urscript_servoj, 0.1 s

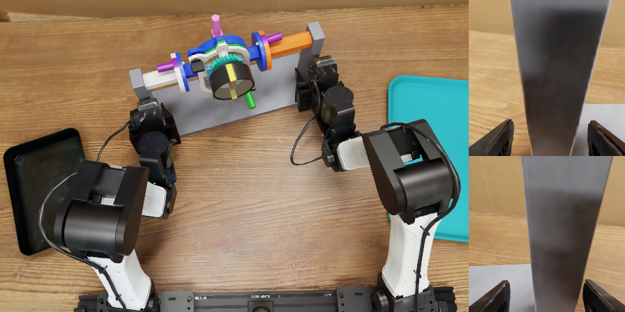R joints 14 125 52 58 2 1, 525 -124 88, 95 21 -23, 21 -98 1, 51. L joints -9 111 27 68 -23 -6, 428 245 92, 94 24 -25, 25 -97 1, 52. Camera 30 42 908, 33 2 -94, -2 -100 -2
servoj([0.2410, 2.1743, 0.9000, 1.0179, 0.0384, 0.0091]) # right
rq_move(116) # right
servoj([-0.1544, 1.9421, 0.4728, 1.1911, -0.3956, -0.1095]) # left
rq_move(115) # left

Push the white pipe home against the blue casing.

servoj([0.2251, 2.1014, 0.7929, 1.0514, 0.0178, 0.0043]) # right
rq_move(114) # right
servoj([-0.1987, 1.8513, 0.3920, 1.1807, -0.4523, -0.1157]) # left
rq_move(112) # left
